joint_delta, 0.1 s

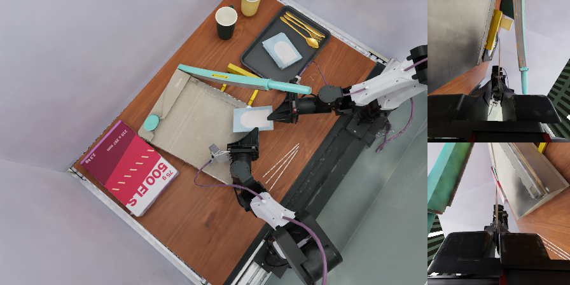R joints 43 88 23 51 6 106, 288 -14 135, 77 58 -25, -35 7 -94, 2. L joints -17 91 25 48 37 -95, 300 69 126, 54 -81 -25, 37 -5 93, 19. Camera 268 330 954, 14 -18 -97, -78 -62 0

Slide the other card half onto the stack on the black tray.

R500498496494490501498 L499500499503499495501
